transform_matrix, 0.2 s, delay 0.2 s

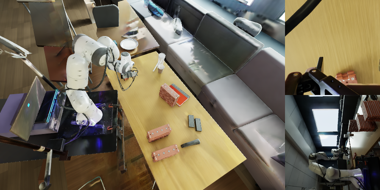R 321 386 129, 0 2 -100, -99 -17 0, 89. Camera 379 -481 1173, 6 53 -84, 100 -10 1
matrix: 0.168 -0.986 -0.003 0.321 -0.986 -0.168 0.020 0.386 -0.020 0.000 -1.000 0.129; gripper: 0.089

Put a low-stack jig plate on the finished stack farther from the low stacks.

matrix: 0.334 -0.943 -0.002 0.299 -0.942 -0.334 0.002 0.458 -0.002 0.001 -1.000 0.108
